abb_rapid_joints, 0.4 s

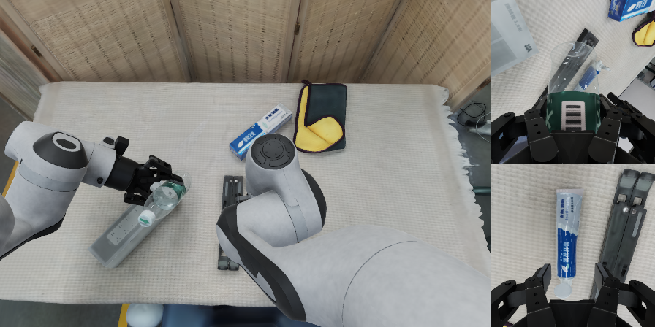R joints 28 4 -4 -143 0 147 150, 436 -62 119, 1 0 -100, -13 99 0, 53. L joints -6 11 15 -132 -53 111 -30, 462 170 161, -11 -75 -66, 53 -60 59, 57. Camera 235 -25 864, 39 1 -92, 0 -100 -1
T_ROB_R: MoveAbsJ [27.6,4.4,-4.0,-142.5,0.5,147.2,150.3], vmax, fine, tool0;
T_ROB_R: g_MoveTo 52.8;
T_ROB_L: MoveAbsJ [-5.6,10.8,15.5,-132.2,-53.0,110.6,-30.2], vmax, fine, tool0;
T_ROB_L: g_MoveTo 57.4;

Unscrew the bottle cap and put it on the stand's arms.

T_ROB_R: MoveAbsJ [29.3,-4.1,-2.5,-139.9,-0.3,135.8,147.8], vmax, fine, tool0;
T_ROB_L: MoveAbsJ [-5.8,5.8,16.1,-138.6,-55.5,110.0,-44.1], vmax, fine, tool0;
T_ROB_L: g_MoveTo 17.3;
